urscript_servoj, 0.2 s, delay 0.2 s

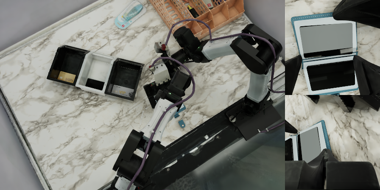R joints 18 112 48 14 -61 -15, 304 -57 23, 5 93 -36, 84 -23 -49, 0. L joints -61 107 69 -28 -22 -50, 236 -27 35, 52 -13 -85, -13 -99 7, 87. Camera 49 195 1062, 22 -14 -97, -53 -85 0
servoj([0.3174, 1.9614, 0.8428, 0.2472, -1.0636, -0.2649]) # right
rq_move(255) # right
servoj([-1.0599, 1.8685, 1.1964, -0.4831, -0.3895, -0.8681]) # left
rq_move(2) # left

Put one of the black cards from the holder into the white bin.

servoj([0.3197, 1.9713, 0.8435, 0.2213, -1.0425, -0.2697]) # right
servoj([-1.0678, 1.8674, 1.1845, -0.4800, -0.3945, -0.8774]) # left
rq_move(1) # left
